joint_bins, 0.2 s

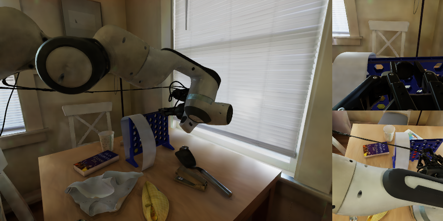R joints -20 64 6 -57 71 82 59, 741 60 274, 1 99 -11, 100 -1 -1, 31. Camera 181 -517 461, 69 69 -23, 70 -71 -1

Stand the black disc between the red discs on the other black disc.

132 127 129 127 130 132 129 0
